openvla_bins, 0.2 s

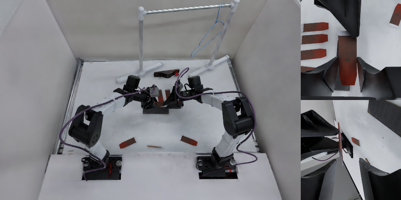R 92 26 961, -92 18 35, 39 47 79, 42. L 30 19 957, 89 20 40, 2 87 -48, 33. Camera 978, 0 -50 -87

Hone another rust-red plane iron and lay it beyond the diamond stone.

125 123 121 131 119 126 76 128 128 128 128 128 128 0
